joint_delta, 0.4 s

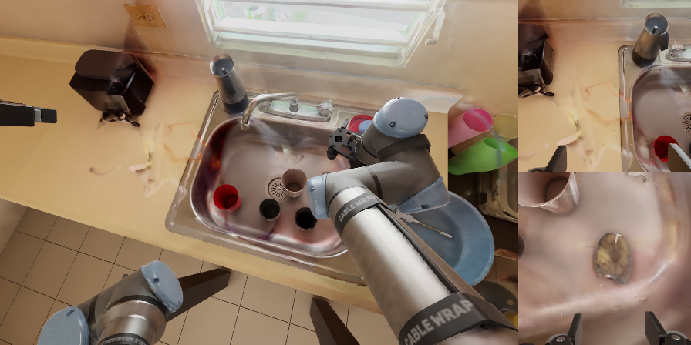R joints -65 -111 -115 -43 91 -53, 530 -205 159, 0 2 -100, 97 -22 0, 58. L joints -45 -52 -111 -85 71 41, 371 364 569, 49 1 -87, 0 -100 -1, 88. Camera 268 -69 823, 29 20 -94, 25 -96 -12

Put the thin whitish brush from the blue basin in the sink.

R382691452367523390479
